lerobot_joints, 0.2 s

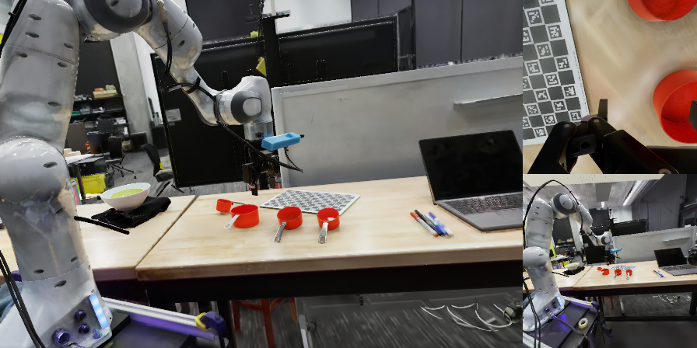R joints -32 19 10 -118 -3 135 -88, 549 -213 89, 0 3 -100, -92 38 1, 78. Camera -373 -599 386, 90 38 -23, 36 -93 -12
{"j1.pos": -31.9, "j2.pos": 18.9, "j3.pos": 10.4, "j4.pos": -117.5, "j5.pos": -2.7, "j6.pos": 135.4, "j7.pos": -88.3, "grip.pos": 88}

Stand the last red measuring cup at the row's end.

{"j1.pos": -30.7, "j2.pos": 17.5, "j3.pos": 12.9, "j4.pos": -119.5, "j5.pos": -5.3, "j6.pos": 135.8, "j7.pos": -96.2, "grip.pos": 87}
